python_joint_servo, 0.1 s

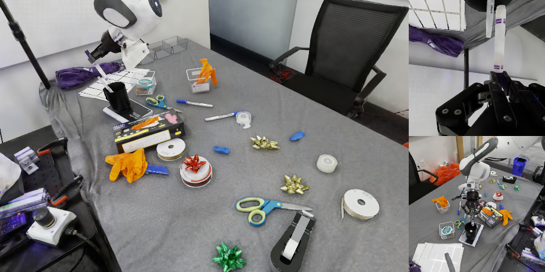R joints -3 18 7 -121 43 97 -146, 414 211 245, -51 67 -54, -80 -61 0, 14. Camera 269 -722 611, 40 62 -67, 81 -58 -6
arm.servo_j([-0.046, 0.311, 0.121, -2.111, 0.757, 1.685, -2.553])
arm.gripper.move(0.014)

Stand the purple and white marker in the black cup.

arm.servo_j([-0.049, 0.331, 0.126, -2.094, 0.755, 1.674, -2.553])
arm.gripper.move(0.000)
